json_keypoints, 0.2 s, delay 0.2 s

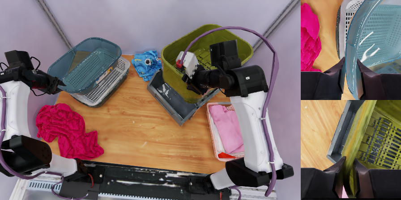R 358 -145 314, 40 51 -76, 89 -40 20, 14. L 366 431 205, 46 12 -88, 83 -39 39, 20. Camera 39 -11 831, 42 2 -91, 8 -100 1
{"right": {"points": [309.6, -206.7, 404.9, 342.6, -138.5, 310.3, 372.6, -152.1, 317.0]}, "left": {"points": [310.3, 416.1, 310.2, 382.5, 422.9, 212.6, 349.6, 438.4, 197.3]}}

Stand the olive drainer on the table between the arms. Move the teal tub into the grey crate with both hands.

{"right": {"points": [300.6, -207.2, 434.8, 346.6, -141.0, 345.4, 364.1, -149.3, 350.5]}, "left": {"points": [305.2, 417.3, 335.9, 378.9, 427.1, 241.2, 363.2, 435.3, 231.9]}}
